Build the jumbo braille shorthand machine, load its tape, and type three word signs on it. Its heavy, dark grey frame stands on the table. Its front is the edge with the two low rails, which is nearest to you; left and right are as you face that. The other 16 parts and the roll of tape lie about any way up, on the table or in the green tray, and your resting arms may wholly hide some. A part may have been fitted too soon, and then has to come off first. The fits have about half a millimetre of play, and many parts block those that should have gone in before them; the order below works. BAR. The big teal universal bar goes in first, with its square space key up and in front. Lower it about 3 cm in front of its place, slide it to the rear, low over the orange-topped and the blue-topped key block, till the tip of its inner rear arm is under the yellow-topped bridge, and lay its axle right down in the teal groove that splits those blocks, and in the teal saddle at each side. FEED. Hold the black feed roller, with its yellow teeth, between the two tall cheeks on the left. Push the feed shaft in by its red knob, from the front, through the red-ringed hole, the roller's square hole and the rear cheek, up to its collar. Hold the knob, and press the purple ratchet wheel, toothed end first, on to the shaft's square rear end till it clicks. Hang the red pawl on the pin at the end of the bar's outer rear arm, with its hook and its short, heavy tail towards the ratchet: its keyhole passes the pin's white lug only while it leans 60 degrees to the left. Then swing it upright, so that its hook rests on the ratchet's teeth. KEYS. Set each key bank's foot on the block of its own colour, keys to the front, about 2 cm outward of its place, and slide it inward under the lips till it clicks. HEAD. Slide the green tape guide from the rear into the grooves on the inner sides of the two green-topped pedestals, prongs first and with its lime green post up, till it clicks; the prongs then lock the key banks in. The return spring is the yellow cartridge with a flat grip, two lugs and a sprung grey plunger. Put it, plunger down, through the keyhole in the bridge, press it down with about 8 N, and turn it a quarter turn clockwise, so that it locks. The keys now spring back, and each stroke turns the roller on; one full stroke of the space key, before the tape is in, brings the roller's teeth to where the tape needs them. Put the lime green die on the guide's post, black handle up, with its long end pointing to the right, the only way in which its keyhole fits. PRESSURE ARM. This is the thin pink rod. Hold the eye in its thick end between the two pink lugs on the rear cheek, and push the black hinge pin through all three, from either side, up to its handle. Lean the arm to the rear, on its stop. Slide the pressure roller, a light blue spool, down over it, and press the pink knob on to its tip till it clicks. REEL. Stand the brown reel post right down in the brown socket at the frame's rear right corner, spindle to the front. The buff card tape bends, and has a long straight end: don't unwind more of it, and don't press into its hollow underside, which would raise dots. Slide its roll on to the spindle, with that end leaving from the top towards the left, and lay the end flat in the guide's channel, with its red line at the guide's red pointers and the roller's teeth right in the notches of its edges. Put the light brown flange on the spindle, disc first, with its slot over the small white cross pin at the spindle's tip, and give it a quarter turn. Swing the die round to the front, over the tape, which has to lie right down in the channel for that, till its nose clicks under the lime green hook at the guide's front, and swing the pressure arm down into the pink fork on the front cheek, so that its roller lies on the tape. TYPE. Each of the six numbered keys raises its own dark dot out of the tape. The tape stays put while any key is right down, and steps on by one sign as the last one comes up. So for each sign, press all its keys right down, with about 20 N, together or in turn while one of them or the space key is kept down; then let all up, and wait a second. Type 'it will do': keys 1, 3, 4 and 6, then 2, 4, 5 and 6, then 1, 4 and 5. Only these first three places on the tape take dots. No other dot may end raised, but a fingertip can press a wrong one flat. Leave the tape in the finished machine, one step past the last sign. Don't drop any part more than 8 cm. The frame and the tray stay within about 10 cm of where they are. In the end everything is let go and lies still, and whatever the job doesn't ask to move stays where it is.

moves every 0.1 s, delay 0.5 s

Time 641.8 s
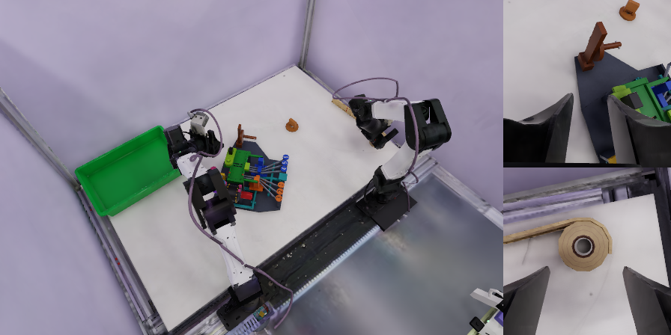C557 R626751453565570531543500410087 L467733433555532577584476451043

R506514506
R504513505
R503511504
R500509503499498502500
R498508501499498502500
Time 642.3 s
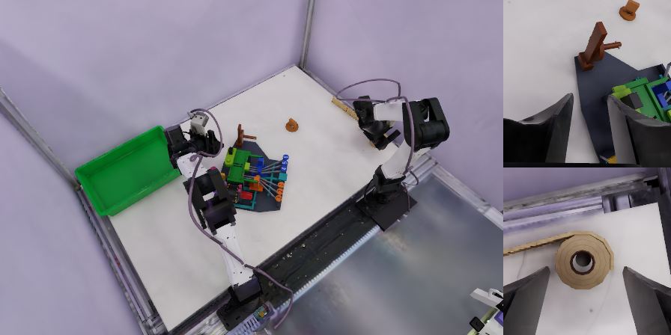C557 R630755455566569531543499410087 L467733433555532577584476451043

R496507500499498503500
R496507499498499503500
R497507498498499503500
R496506498498499503500
R496505499498499503500
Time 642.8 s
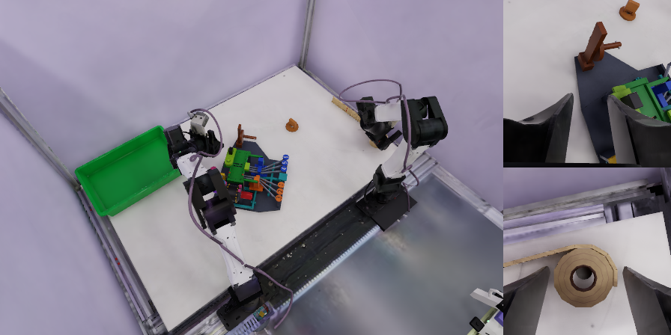C557 R633757457567568531543500410087 L467733433555532577584476451043

R497504499
R498503499
R499502499
hold
hold
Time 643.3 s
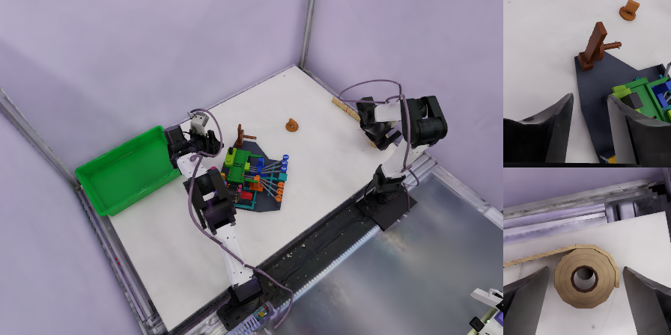C557 R632758457566568531543499410087 L467733433555532577584476451043

hold
R501500500500500499460
R501500500500500499460
R501500500500500499460
R501499500500500499460
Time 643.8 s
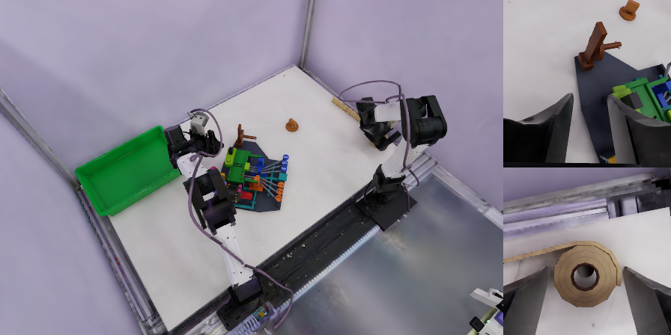C557 R632759457564570531544499410087 L467733433555532577584476451043

R501499500500500499460
R501499500500500499460
hold
hold
hold
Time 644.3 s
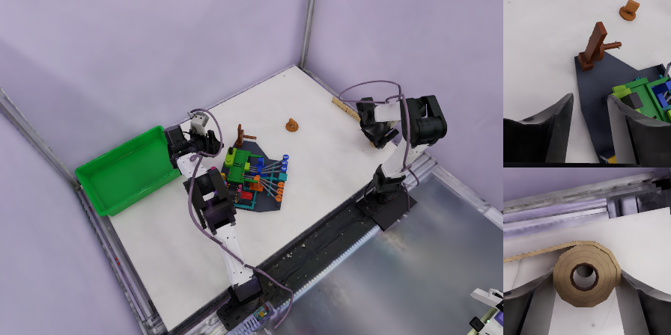C557 R632759457564570531544499410063 L467733433555532577584476451043

hold
R500494500
R500489500500500500490
R498484501
R497478502500499501490
R485474507499494504490
R474473512499490508490
R456471515496484513490
R442471514493480518490
R431467512491474520490
R426464509490470521490
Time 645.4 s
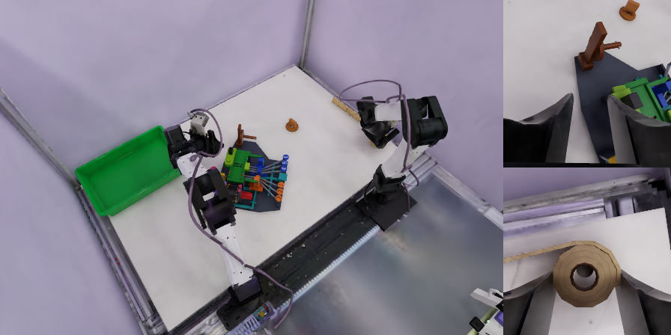C557 R632757456565570530544498410063 L467733433555532577584476451043

R431468502489465520490
R437473497488462518490
R451483492489463516490
R461488491491463514490
R468492493494464513490
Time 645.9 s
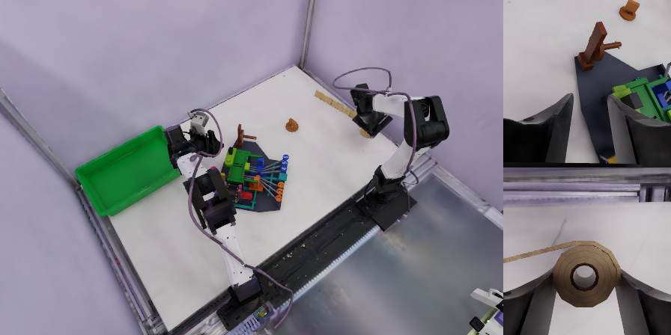C557 R617748462548579538562500421063 L467733433555532577584476451043

R472493496496463513490
R476495499499464512490
R479498501501465512490
R482501501504467511490
R483500502506468511490
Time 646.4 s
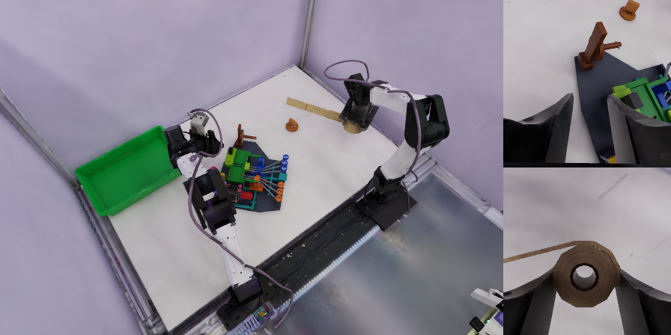C557 R601743462522589539585502448063 L467733433555532577584476451043

R485499505508469510490
R485497507509470510490
R486497509510471510490
R486497509511473510490
R487496509511474509490
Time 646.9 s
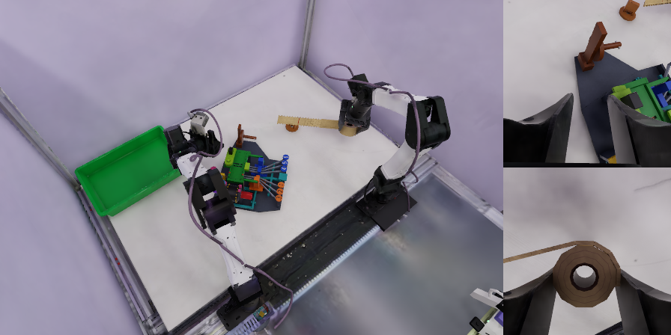C557 R595745459498593535599507486063 L467733433555532577584476451043

R486494509512475509490
R486493510513476509490
R486492509513477509490
R487492509513478509490
R486491510514478509490
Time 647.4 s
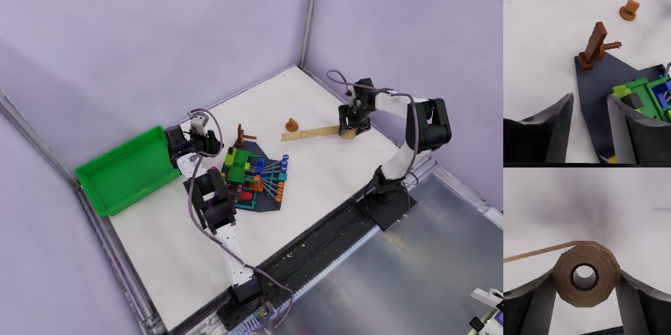C557 R595749458484592535598512514063 L467733433555532577584476451043

R486491510514479509490
R486491510514479508490
R486490510514480508490
R486490510515480508490
R486490510515481508490
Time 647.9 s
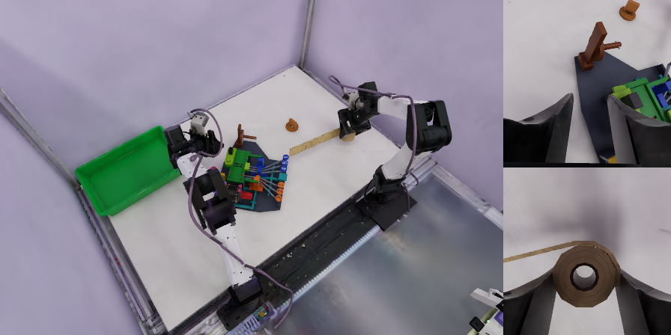C557 R595751458472589537591513539063 L467733433555532577584476451043

R486489510515481508490
R486488510515482508490
R486488510515482508490
R486488509515482508490
R485488509515482508490
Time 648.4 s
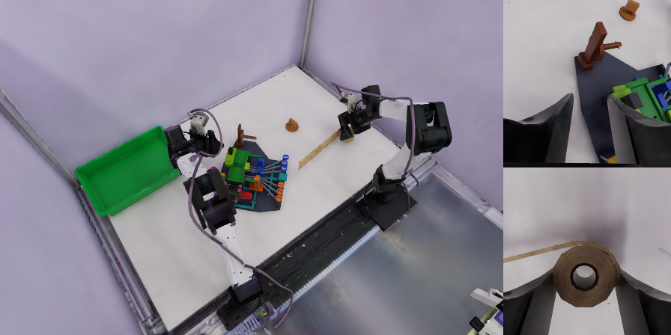C557 R595753458463585538582510557063 L467733433555532577584476451043

R485489509515483508490
R486489509515484508490
R486492508512488508490
R486494508510491508490
R486492508508493508490
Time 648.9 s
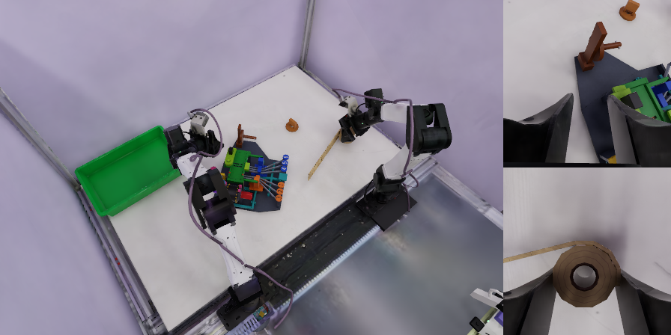C557 R596755459456581539571505570063 L467733433555532577584476451043

R486491507506494508490
R487490507505495508490
R487490505504495507490
R487491505504495507490
R487491504504496507490
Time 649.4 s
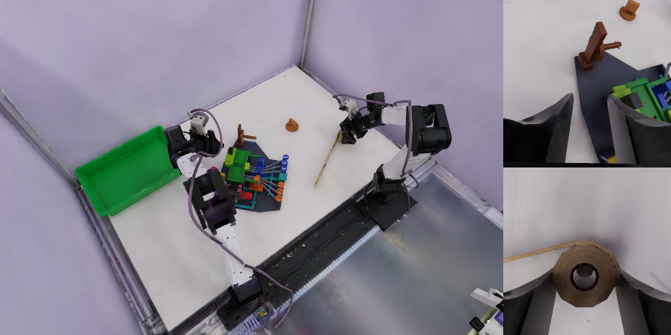C557 R595756459451577540564500577063 L467733433555532577584476451043

R489491504503496507490
R491493502502497505490
R494495501501498504490
R496497501
R499498501
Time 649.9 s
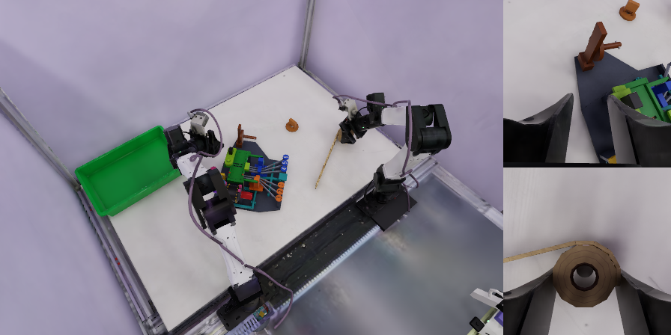C557 R595756460449575542562498579063 L467733433555532577584476451043

hold
hold
hold
R500504500
R499508500501500499490
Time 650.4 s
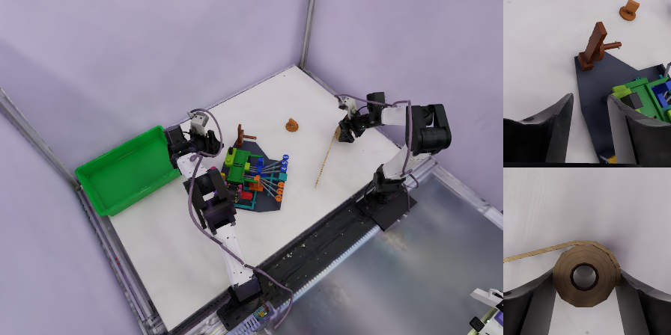C557 R592755461444571541559500581063 L467733433555532577584476451043

R500513500
R502518499
R502519498
R502515499
R501509500
R502506500
R502505499
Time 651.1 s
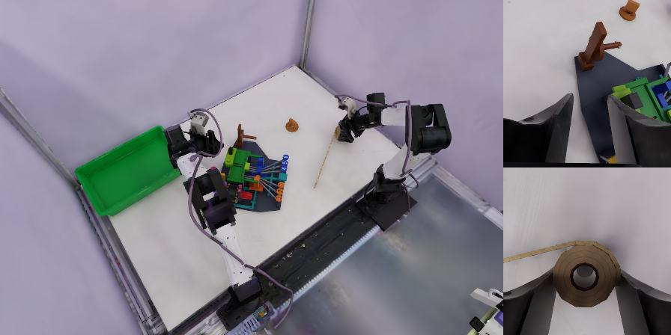C557 R592755462443570543559498581063 L467733433555532577584476451043

R502505498
R502506497
R502506497
R502506497
R502504498
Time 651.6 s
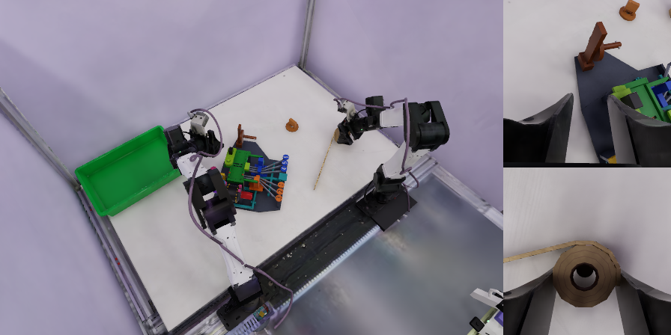C557 R592759462443570543559498581063 L467733433555532577584476451043

R502503499
R502503499
R502503499
R502503499
R502503499
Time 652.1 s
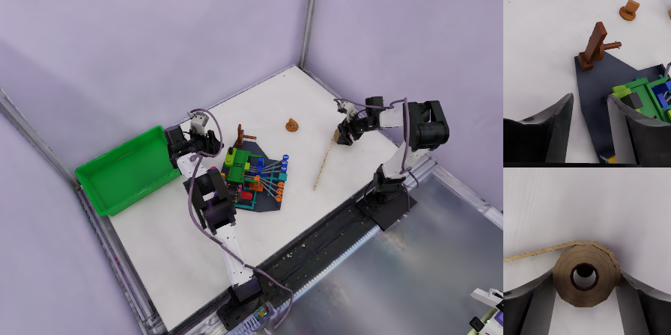C557 R592759461443570542559499581063 L467733433555532577584476451043

R502503499
R502502499
R502502499
R502502499
R501502499
R501501499500500499514
R501500500500501500512
R504496498500500500511
R503490497
R508484492
R511478488
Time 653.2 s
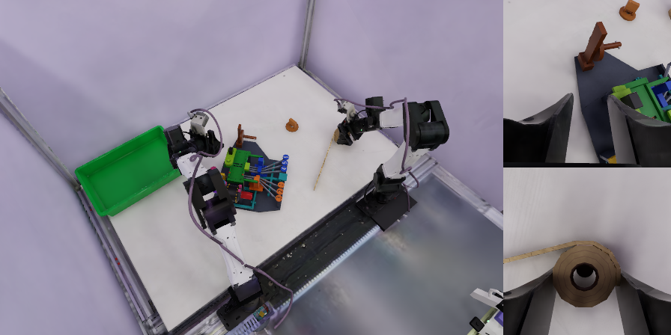C557 R592759461443570543559499581063 L467733433555532577584476451043

R508476489500500503500
R501476493500499505500
R495480495500498506500
R493481498500498506500
R493478501501498507500
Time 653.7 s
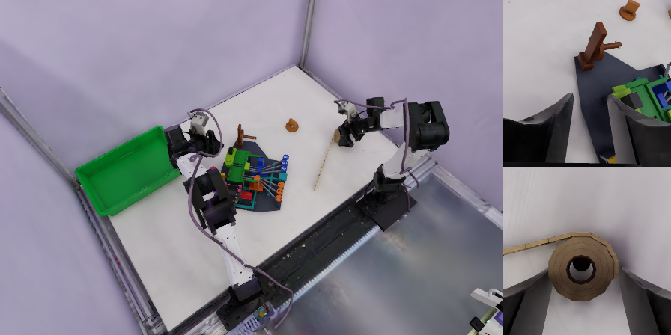C557 R595760460446572543559497580075 L467733433555532577584476451043

R493475504502498507500
R493473506503499507500
R492471508504499507500
R491469508504499508500
R492468507504499508500
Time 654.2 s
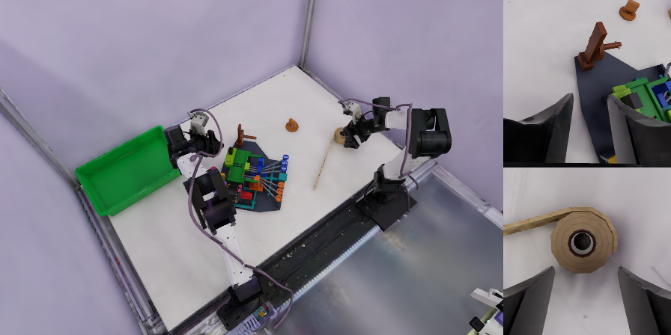C557 R598758457448574542560497580075 L467733433555532577584476451043

R493466507504498508500
R493464505504498508500
R493461504502498506500
R493459503501498505500
R491459502498497502500
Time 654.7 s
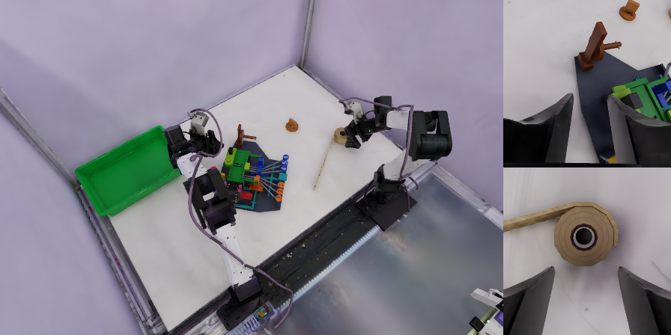C557 R599756456448575541560497580075 L467733433555532577584476451043

R492461500495496500500
R491465498490495494504
R491469497486494490500
R490474495482492484506
R492478493480492479500
